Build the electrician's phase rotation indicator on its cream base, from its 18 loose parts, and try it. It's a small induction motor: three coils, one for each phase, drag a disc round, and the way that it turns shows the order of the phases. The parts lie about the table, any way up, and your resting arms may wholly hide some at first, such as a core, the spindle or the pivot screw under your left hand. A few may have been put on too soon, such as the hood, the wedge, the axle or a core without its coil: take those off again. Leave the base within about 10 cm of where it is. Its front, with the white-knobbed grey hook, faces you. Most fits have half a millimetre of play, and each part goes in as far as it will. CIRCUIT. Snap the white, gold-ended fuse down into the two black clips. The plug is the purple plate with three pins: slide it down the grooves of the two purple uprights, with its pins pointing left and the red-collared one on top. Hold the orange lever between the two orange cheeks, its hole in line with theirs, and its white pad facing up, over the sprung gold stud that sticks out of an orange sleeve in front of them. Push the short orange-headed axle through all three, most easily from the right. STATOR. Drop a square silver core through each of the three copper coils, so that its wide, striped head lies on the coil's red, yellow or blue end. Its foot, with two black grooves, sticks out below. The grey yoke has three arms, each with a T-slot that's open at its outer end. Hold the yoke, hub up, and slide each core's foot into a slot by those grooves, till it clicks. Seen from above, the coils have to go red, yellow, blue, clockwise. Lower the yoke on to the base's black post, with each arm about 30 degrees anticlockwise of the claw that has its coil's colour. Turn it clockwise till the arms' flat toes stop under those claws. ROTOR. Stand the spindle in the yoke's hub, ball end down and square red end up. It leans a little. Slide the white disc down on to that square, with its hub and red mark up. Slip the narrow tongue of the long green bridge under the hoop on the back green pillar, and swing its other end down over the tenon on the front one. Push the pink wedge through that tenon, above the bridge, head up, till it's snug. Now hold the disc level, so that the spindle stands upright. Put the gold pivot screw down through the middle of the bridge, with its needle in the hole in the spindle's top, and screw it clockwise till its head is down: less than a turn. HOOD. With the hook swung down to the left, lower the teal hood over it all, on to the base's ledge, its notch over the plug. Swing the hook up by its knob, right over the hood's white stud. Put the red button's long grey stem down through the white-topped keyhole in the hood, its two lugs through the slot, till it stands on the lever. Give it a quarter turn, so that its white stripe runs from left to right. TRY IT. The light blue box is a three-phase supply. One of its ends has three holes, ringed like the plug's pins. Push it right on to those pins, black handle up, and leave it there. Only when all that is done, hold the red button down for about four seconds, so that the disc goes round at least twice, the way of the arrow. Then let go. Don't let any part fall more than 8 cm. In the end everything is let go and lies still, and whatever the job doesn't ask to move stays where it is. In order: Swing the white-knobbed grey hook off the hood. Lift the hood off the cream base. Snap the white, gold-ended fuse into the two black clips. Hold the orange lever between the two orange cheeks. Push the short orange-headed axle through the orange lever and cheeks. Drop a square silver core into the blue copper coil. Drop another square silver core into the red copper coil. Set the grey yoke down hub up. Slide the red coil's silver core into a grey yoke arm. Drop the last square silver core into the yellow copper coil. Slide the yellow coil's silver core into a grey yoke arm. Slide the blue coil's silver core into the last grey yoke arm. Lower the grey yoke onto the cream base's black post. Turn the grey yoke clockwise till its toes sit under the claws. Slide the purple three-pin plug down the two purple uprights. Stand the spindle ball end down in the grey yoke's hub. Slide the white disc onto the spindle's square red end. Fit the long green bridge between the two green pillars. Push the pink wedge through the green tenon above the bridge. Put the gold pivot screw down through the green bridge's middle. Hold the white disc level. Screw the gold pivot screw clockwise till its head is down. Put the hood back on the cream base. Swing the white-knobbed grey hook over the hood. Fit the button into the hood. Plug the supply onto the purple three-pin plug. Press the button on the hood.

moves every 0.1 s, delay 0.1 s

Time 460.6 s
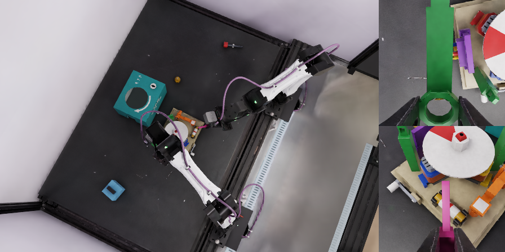C578 R520819316426563476469499595009 L480806286487599504562505578028

R496485495497498506492 L511496517500515498490
R497486494497498506492 L512495520500517498490
R497487495497498505492 L514496527500521497490
R498490495498499504492 L516497531500525496490
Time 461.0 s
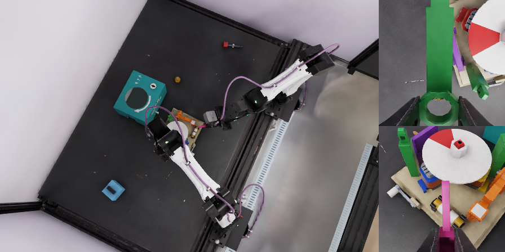C578 R519816316423559476469499595009 L482805291489599505574505567028

R500495496 L519498534499527496490
R501499497 L521500535499528496490
L521501533499525496490
L519503529500522496490
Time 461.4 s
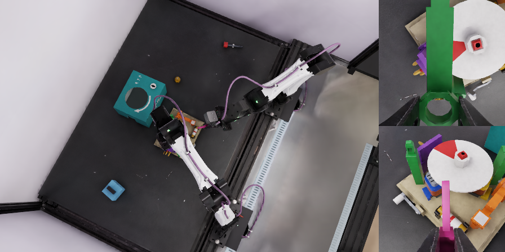C578 R519815315422557474468499595009 L485806302493600507589503546028

L515501518500515497490
L511505511500511497490
L509507507500508498490
L507506506501506498490
